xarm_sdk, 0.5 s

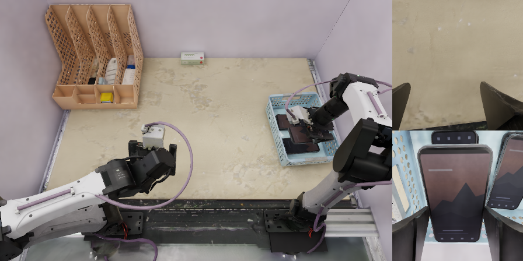R 288 -394 111, -4 28 -96, 100 7 -2, 70. L 186 152 137, 78 -8 -62, -11 -99 0, 88. Camera -111 33 859, 48 -1 -88, -2 -100 1
right.set_servo_cartesian([287.6, -394.3, 110.8, -178.8, -16.2, 93.8])
right.set_gripper_position(670)
left.set_servo_cartesian([185.9, 152.3, 136.7, -179.6, -51.6, -6.6])
left.set_gripper_position(850)

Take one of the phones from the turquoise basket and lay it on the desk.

right.set_servo_cartesian([349.0, -345.3, 256.0, -216.5, -6.9, 93.5])
right.set_gripper_position(274)
left.set_servo_cartesian([185.9, 152.3, 136.7, -179.5, -51.6, -6.7])
